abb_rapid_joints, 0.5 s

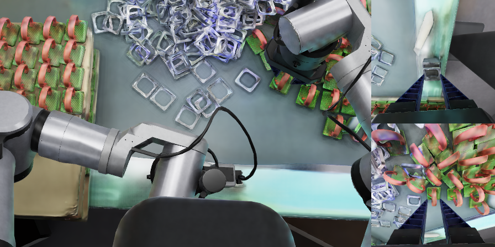R joints -58 -35 43 -61 -60 85 -36, 433 -207 44, 0 1 -100, -42 -91 -1, 33. L joints -66 27 -81 -114 56 89 72, 197 19 60, -1 0 -100, -100 -7 1, 44. Camera 138 -8 1127, 17 1 -99, 4 -100 0
T_ROB_R: MoveAbsJ [-58.3,-34.7,43.4,-60.7,-59.5,85.0,-35.7], vmax, fine, tool0;
T_ROB_R: g_MoveTo 33.1;
T_ROB_L: MoveAbsJ [-66.1,26.8,-81.1,-114.1,56.4,89.4,72.2], vmax, fine, tool0;
T_ROB_L: g_MoveTo 43.8;

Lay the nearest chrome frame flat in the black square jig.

T_ROB_R: MoveAbsJ [-58.0,-34.5,43.5,-60.6,-59.3,84.9,-35.8], vmax, fine, tool0;
T_ROB_R: g_MoveTo 32.2;
T_ROB_L: MoveAbsJ [-66.1,26.5,-81.2,-114.0,56.2,89.4,71.9], vmax, fine, tool0;
T_ROB_L: g_MoveTo 33.4;
